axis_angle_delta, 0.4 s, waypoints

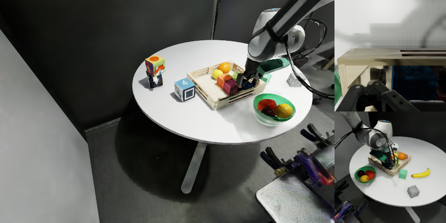R 580 -63 39, -1 0 -100, 6 100 0, 78. Camera 144 546 568, 65 -26 -71, -43 -90 -7

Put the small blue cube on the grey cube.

position: 0.2 0.0 0.0; rotation: -0.62 -0.78 0.04 0.5; gripper: 3.8
